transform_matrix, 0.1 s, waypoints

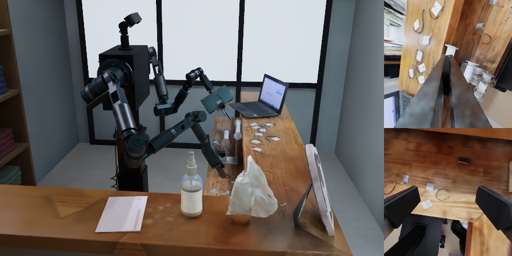R 492 -310 -43, 49 6 -87, 13 -99 0, 80. L 512 73 78, 57 -21 -80, -82 -27 -51, 0. Camera 518 -1837 712, -10 93 -34, 99 10 0
right matrix: 0.860 0.132 0.492 0.492 0.117 -0.991 0.061 -0.310 0.496 0.005 -0.868 -0.043; gripper: 0.080
left matrix: 0.111 -0.816 0.567 0.512 -0.940 -0.271 -0.207 0.073 0.322 -0.510 -0.797 0.078; gripper: 0.000

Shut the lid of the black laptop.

right matrix: 0.862 0.133 0.489 0.492 0.119 -0.991 0.059 -0.310 0.493 0.007 -0.870 -0.043
left matrix: 0.375 -0.697 0.611 0.556 -0.818 -0.559 -0.136 0.140 0.436 -0.448 -0.780 0.111
